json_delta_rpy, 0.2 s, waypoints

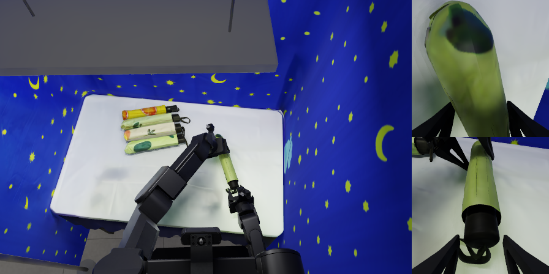R 358 -151 30, 88 21 -43, 23 -97 1, 49. L 527 -105 38, 6 -55 -83, 1 -84 55, 58. Camera -7 2 1287, 44 -3 -90, -3 -100 1

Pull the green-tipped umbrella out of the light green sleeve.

{"right": {"position": {"x": 16.2, "y": 5.6, "z": -2.0}, "rotation": {"roll": 0.6, "pitch": 0.0, "yaw": -0.2}, "grip": 0.48}, "left": {"position": {"x": -0.6, "y": 0.5, "z": 0.0}, "rotation": {"roll": 0.2, "pitch": 0.3, "yaw": 0.6}, "grip": 0.38}}
